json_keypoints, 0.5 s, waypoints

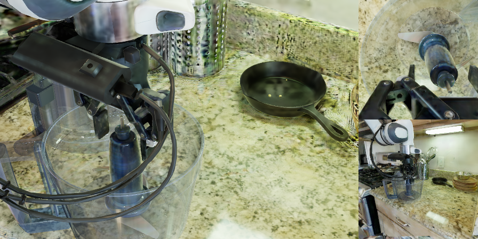R 443 -15 130, 1 -1 -100, 0 100 -1, 75. Camera 41 -391 573, 65 47 -59, 58 -81 0
{"arm": {"points": [442.1, -14.2, 250.2, 442.7, -62.2, 130.5, 443.0, 32.5, 130.0]}}

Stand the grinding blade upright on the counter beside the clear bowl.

{"arm": {"points": [441.2, -14.6, 250.6, 441.6, -26.5, 130.7, 441.7, -3.7, 130.6]}}
